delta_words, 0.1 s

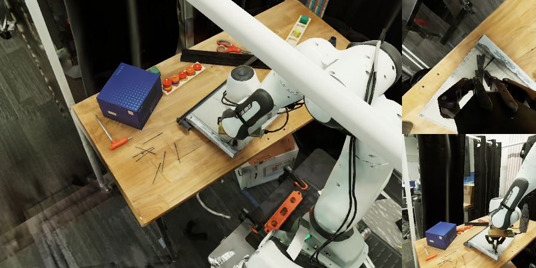R 115 1177 749, 1 100 0, -99 1 11, 14. Camera 1234, -1 84 54, 100 1 0

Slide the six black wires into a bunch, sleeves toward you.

R left 11 down 10 away 2 tipnear 1 ccw 14 close 1
